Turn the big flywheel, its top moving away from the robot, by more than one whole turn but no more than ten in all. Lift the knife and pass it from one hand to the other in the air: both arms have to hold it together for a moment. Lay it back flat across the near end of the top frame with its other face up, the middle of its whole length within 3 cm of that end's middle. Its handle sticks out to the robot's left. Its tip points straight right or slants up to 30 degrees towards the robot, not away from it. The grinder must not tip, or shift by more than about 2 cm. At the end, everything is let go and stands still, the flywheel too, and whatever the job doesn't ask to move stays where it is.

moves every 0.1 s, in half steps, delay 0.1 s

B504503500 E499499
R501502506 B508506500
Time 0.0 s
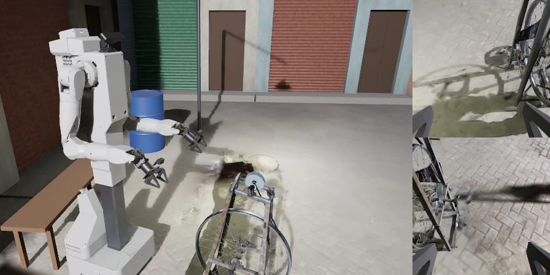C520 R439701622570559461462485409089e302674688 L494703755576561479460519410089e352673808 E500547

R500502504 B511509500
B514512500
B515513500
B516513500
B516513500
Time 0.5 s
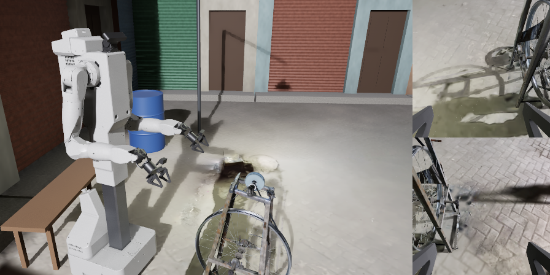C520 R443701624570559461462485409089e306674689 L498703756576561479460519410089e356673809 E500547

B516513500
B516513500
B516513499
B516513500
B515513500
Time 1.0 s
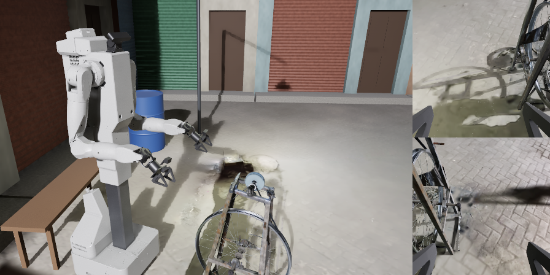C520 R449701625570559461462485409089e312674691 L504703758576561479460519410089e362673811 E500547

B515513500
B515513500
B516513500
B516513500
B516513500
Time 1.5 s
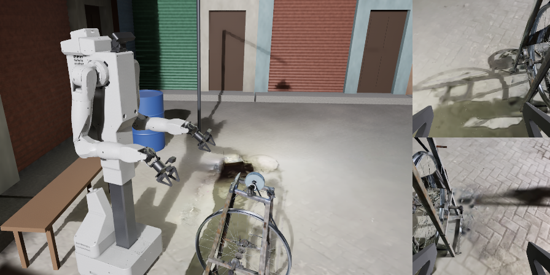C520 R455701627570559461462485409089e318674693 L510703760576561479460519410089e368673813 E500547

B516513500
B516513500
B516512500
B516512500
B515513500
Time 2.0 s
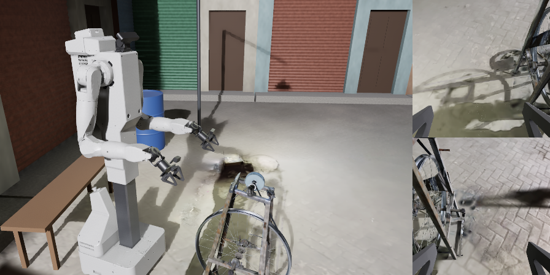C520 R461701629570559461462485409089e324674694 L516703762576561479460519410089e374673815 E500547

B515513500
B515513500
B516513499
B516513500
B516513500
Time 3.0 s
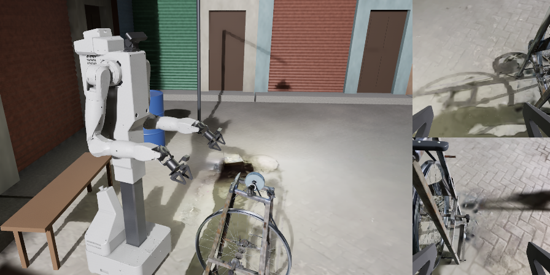C520 R473701632570559461462485409089e336674698 L528703765576561479460519410089e386673818 E500547

B516513500
B516513500
B516513500
B516512500
B516512500
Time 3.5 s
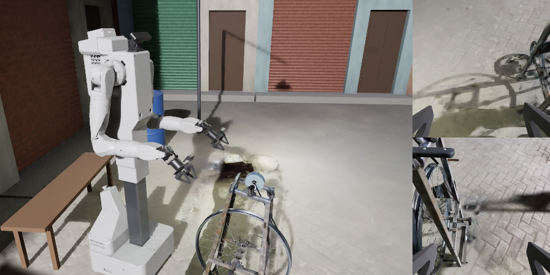C520 R479701634570559461462485409089e342674700 L534703767576561479460519410089e392673820 E500547

B516512499
B515513500
B515513500
B515513500
B516513500
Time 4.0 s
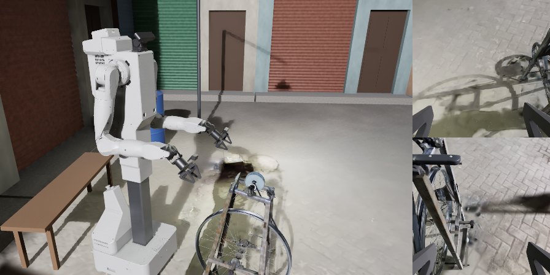C520 R485701636570559461462485409089e348674701 L540703768576561479460519410089e398673821 E500547

B516513500
B516513500
B516513500
B516513499
B516513500
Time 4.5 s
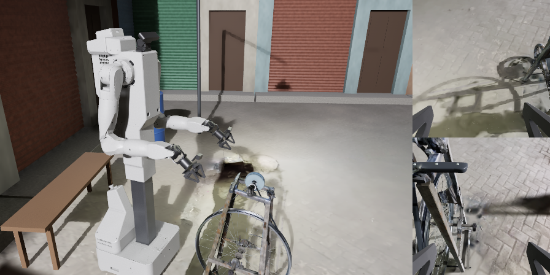C520 R491701637570559461462485409089e354674703 L546703770576561479460519410089e404673823 E500547

B516513500
B515513499
B512510500
B508507500
B504504500
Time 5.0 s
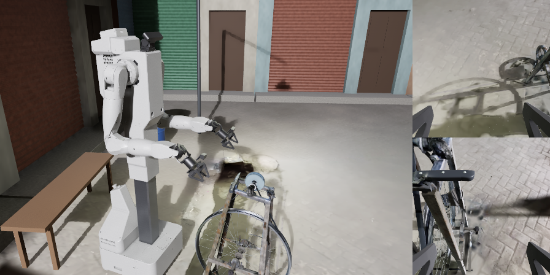C520 R496701639570559461462485409089e359674705 L552703772576561479460519410089e410673825 E500547

hold
hold
hold
R486514523500500496500
R472526547501500491500
R458542564502500490500
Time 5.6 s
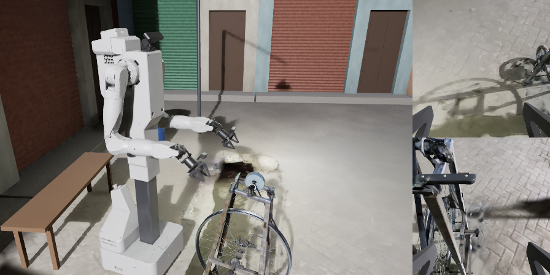C520 R496701640572557460461485409089e359674706 L552703772576561479460519410089e410673825 E500547

R468536547
R472530541500500496500
R473524544498500490500
R465530554500500489500
R468534542
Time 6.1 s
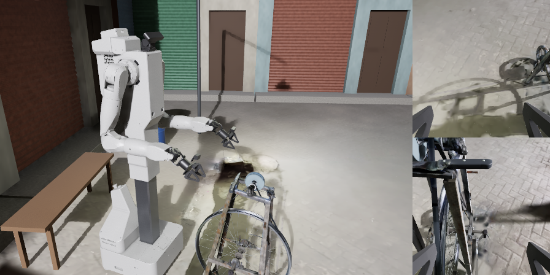C520 R490707652577550460461488409089e349673716 L552703772576561479460519410089e410673825 E500547

R469534544503500497495
R471526545500500489495
R465530556500500489500
R467532540
R469532544501500497500
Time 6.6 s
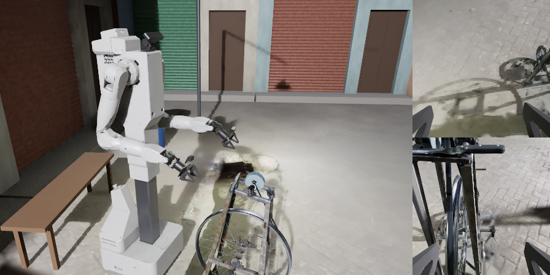C520 R482715664580546461461492409084e339671724 L552703772576561479460519410089e410673825 E500547

R471528545501500491500
R465532554500500489500e458486518
R470530541e467490505
R468534542503498497500
R466530538501500491500
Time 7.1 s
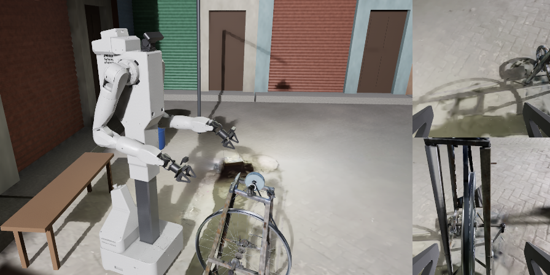C520 R476722676583541462461494408084e332668730 L552703772576561479460519410089e410673825 E500547

R465532546500500489500
R468532538
R475528537502500499495
R480518528500502496495e483494496
R485514526499500494500e485496491
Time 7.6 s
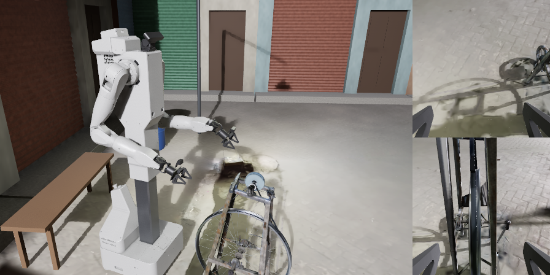C520 R469727684585535461460497408081e327666733 L552703772576561479460519410089e410673825 E500547

R486516523
R484516513499500498500
R486510513
R490510511
R490510511499500498500
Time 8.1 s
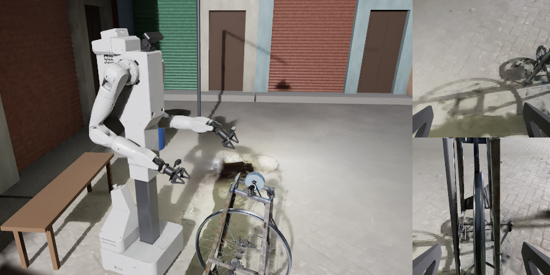C520 R467729688587532462460498408079e325665733 L552703772576561479460519410089e410673825 E500547

R492508512e492498492
R491510515e492498491
R494506511
R494504501
R497502497
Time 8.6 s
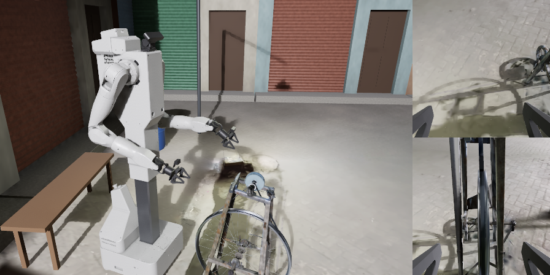C520 R466730692587531462461498408079e324665732 L552703772576561479460519410089e410674825 E500547

R497502497
R497502497
hold
R499516498e500514500 L500514500e500514500
R500528500e500528500 L500528500e500528500
R498540501e500540500 L500540500e500540500
R500544500e500544500 L500544500e500544500
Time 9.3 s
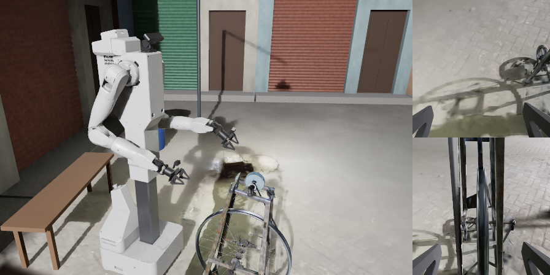C520 R466733691587531462461498408079e323667732 L552706772576561479460519410089e410676825 E500547

R500546500e500544500 L500544500e500544500
R500546500e500544500 L500544500e500544500
R500544500e500544500 L500546500e500544500
R500544500e500546500 L500546500e500546500
R500544500e500546500 L500544500e500546500
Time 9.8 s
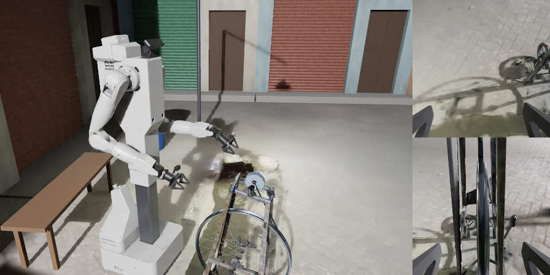C520 R465742691587531462461498408079e323676732 L552714772576561479460519410089e410684825 E500547

R500544500e500546500 L500544500e500546500
R500544500e500544500 L500546500e500544500
R500544500e500544500 L500544500e500544500
R500544500e500544500 L500544500e500544500
R502544499e502546499 L500546500e500546500
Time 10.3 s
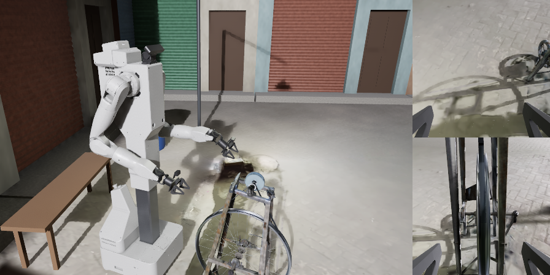C520 R465751691587531462461498408079e323684732 L552723772576561479460519410089e410693825 E500547

R502544499e502546499 L500546500e500546500
R500544500e500546500 L500546500e500546500
R502544499e500546500 L499544498e500544500
R500544500e502544499 L499544498e500544500
R500544500e500544500 L500546500e500544500
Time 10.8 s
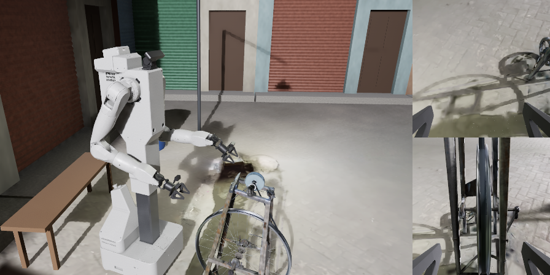C520 R465760691587531462461498408079e323693732 L552732772576561479460519410089e410702825 E500547

R502544499e502546499 L500546500e500544500
R502544499e502546499 L501544502e500546500
R502544499e500546500 L500544500e500546500
R502544499e500546500 L500544500e500546500
R502542499e500546500 L500546500e500544500
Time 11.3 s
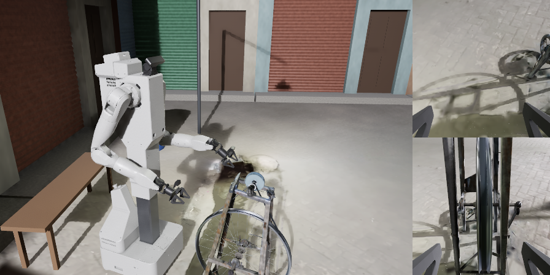C520 R465768691587531462461498408079e323702732 L552741772576561479460519410089e410711825 E500547

R502542499e502544499 L500546500e500544500
R500544500e500544500 L500546500e500544500
R500544500e500546500 L500544500e500544500
R502544499e500546500 L500544500e500546500
R502544499e500546500 L500544500e500546500
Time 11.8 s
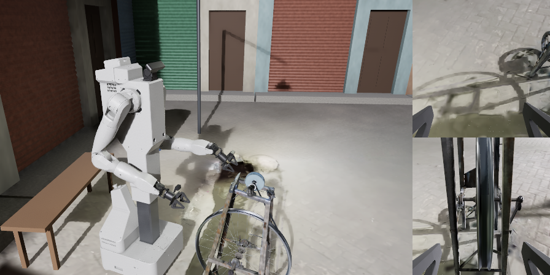C520 R465777691587531462461498408079e323711732 L552749772576561479460519410089e410719825 E500547

R500546500e500546500 L500546500e500544500
R500544500e500544500 L500546500e500544500
R500544500e500544500 L500546500e500544500
R500544500e500546500 L500544500e500544500
R500544500e500546500 L500544500e500546500
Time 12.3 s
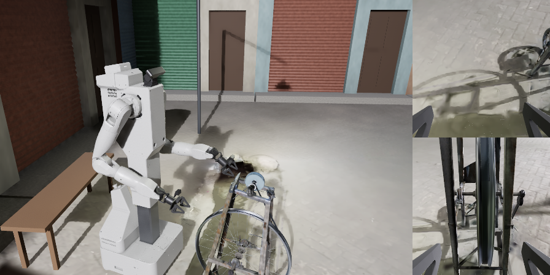C520 R465786691587531462461498408079e323719732 L552758772576561479460519410089e410728825 E500547

R500546500e500546500 L500544500e500546500
R501546502e500546500 L500546500e500544500
R500546500e500544500 L500546500e500544500
R500544500e500544500 L500544500e500544500
R503544501e500544500 L500544500e500544500
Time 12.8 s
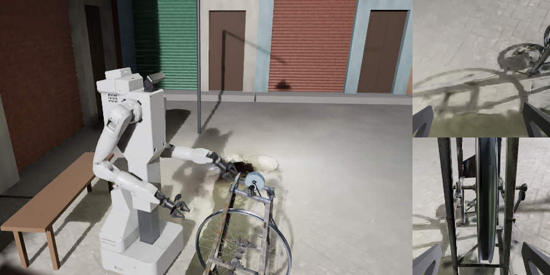C520 R465795691587531462461498408079e323728732 L552767772576561479460519410089e410737825 E500547

R502544499e502546499 L500544500e500546500
R500544500e500546500 L500546500e500546500
R501544502e500546500 L500546500e500546500
R501546502e502546499 L500546500e500544500
R500544500e500544500 L500546500e500544500
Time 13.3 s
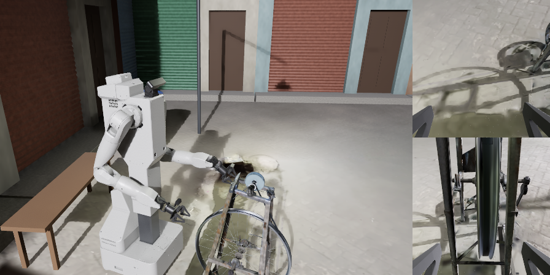C520 R465803691587531462461498408079e323737732 L552776772576561479460519410089e410746825 E500547

R500544500e500544500 L500544500e500544500
R501544502e500546500 L500544500e500544500
R501546502e500546500 L500544500e500546500
R500546500e500546500 L500546500e500546500
R500546500e500546500 L500546500e500544500
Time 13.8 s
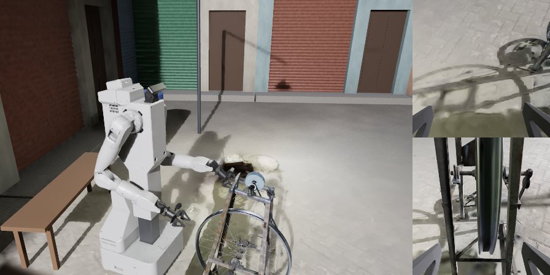C520 R465812691587531462461498408079e323746732 L552784772576561479460519410089e410754825 E500547

R501544502e502544499 L500546500e500544500
R500544500e500544500 L500544500e500544500
R500532500e500534500 L500532500e500532500
R501522502e500522500 L500520500e500522500
R503512501e500514500 L500512500e500512500
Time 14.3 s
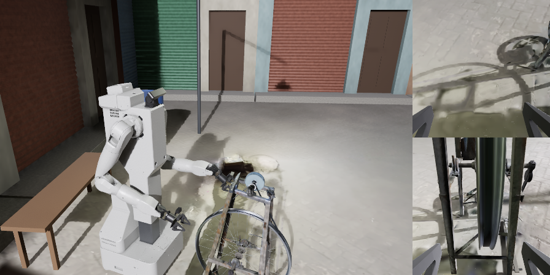C520 R465820691587531462460498408079e323753732 L552792772576562479460519410089e410762825 E500547

R503508501e500512500 L500508500e500512500
R500506500e498512501 L500510500e500512500
R501508502e498512501 L500512500e500512500
R503508501e500510500 L500508500e500510500
R503508501e500510500 L500508500e500510500
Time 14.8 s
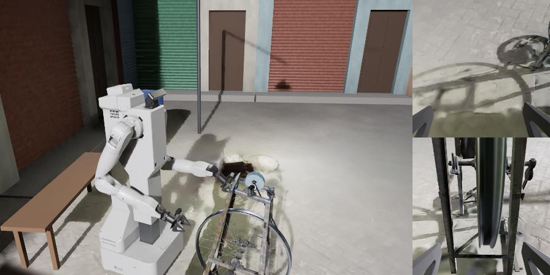C520 R465821691587531462460498408079e323755732 L553793772576561479460519410089e410764825 E500547

R501508502e498512501 L500508500e500512500
R502508499e498514501 L500508500e500514500
R502508499e500512500 L500512500e500514500
R503508501e500510500 L500508500e500510500
R501508502e500510500 L500508500e501510502
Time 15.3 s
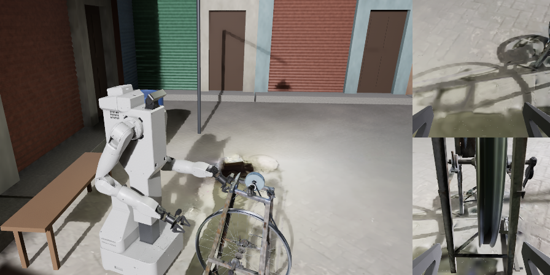C520 R465823691587531462460498408079e323756732 L553795772576561479460519410089e410765825 E500547

R501508502e498512501 L500508500e500512500
R503506501e498514501 L500508500e500514500
R500508500e500512500 L500510500e500514500
R502506499e500510500 L500508500e500510500
R503506501e500508500 L500504500e500508500
